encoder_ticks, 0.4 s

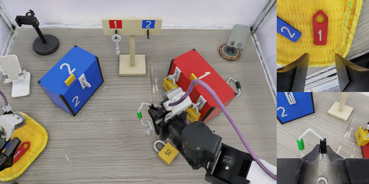R joints 58 59 28 16 27 6, 238 -58 186, 84 50 -23, 51 -86 1, 10. L joints 37 67 38 -57 14 70, 141 400 57, 21 -15 -97, -56 -83 1, 52. Camera 5 0 720, 48 -2 -88, -1 -100 2
2705,2724,2366,2232,2352,2120,10,2470,2808,2484,1405,2204,2848,52

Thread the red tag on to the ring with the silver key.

2705,2724,2366,2232,2352,2120,0,2455,2829,2456,1456,2204,2834,52
